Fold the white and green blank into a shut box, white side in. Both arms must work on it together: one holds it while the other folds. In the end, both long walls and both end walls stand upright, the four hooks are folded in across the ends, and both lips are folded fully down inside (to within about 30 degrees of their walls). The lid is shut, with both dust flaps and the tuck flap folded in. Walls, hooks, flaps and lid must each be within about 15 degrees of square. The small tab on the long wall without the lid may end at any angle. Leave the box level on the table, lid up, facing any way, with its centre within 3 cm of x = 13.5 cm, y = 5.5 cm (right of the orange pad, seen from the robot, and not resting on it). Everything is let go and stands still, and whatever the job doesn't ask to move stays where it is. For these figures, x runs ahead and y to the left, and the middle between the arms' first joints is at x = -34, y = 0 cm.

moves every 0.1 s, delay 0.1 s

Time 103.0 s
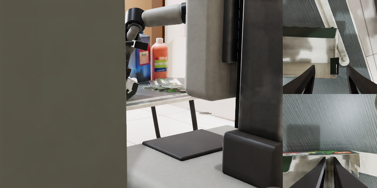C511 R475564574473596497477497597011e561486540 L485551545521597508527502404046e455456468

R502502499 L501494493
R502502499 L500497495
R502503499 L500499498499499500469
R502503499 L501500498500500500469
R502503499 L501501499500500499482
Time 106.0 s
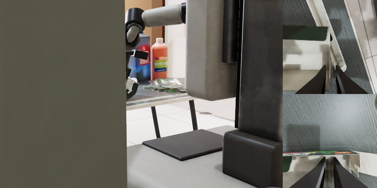C511 R475564574473596497477497597011e561486540 L485558543523597506528500404014e456460468

R502502499 L500500501500500501486
R502502499
R502502499
R502502499
R502495500
R501488501
R502474502
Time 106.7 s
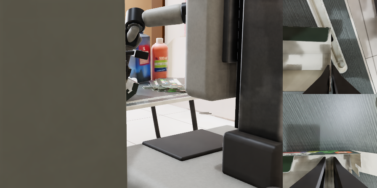C511 R476564574474596497476497597011e561486541 L485558543522597506527500404004e456460468

R501460504
R498461507
R494461512504497502500 L500498498
R494462513505495501500 L500496497
R495472510504497501500 L500496498
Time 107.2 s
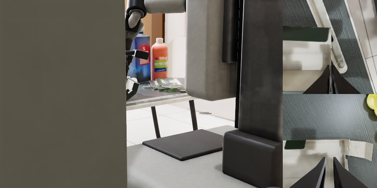C511 R477552575475597497474497597011e565480544 L486558543522597506527500404004e456460468

R496480513502501502500 L500498495500501500498
R501488514499504502500 L501500490500502500498
R505491515498505502500 L504500487500503500498
R506491516498505502500 L504500487500503500498
R500498512497503502518 L502499491
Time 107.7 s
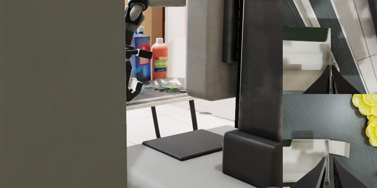C511 R478546580474596498476495597011e565477545 L489558540523597505524500403003e455459467

R496502510497501502518 L500500494
R493503508497500502510 L499500496501501500498
R490499504498499502500 L499500496
R491494505 L497500498
R492494504 L497500499
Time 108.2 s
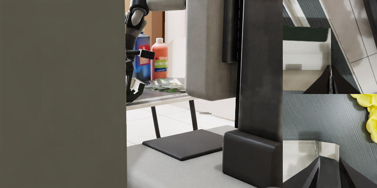C511 R480551583474596493479501598029e564478545 L490558537523597505522500402003e455458466

R493495505 L498501499
R494497504 L498501499
R495497504 L498502498
R494497504 L498502498
R494495505 L498502498
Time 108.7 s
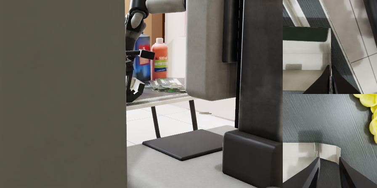C511 R479553582474596492479502598029e563479544 L490558537523597505521500402003e455458466

R494493505 L498501499
R493491506 L498501499
R493491506502500503500 L498501499
R494491506 L498501499
R495491506
